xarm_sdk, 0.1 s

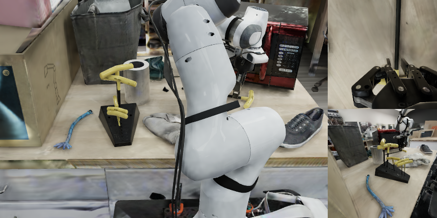R 611 -170 29, 1 12 -99, 91 -41 -4, 32. Camera -546 159 687, 85 -3 -53, -3 -100 0
arm.set_servo_cartesian([611.0, -170.0, 29.4, -177.6, -6.3, 65.6])
arm.set_gripper_position(306)

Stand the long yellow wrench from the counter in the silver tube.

arm.set_servo_cartesian([616.3, -171.1, 16.3, -179.8, -7.1, 66.4])
arm.set_gripper_position(305)
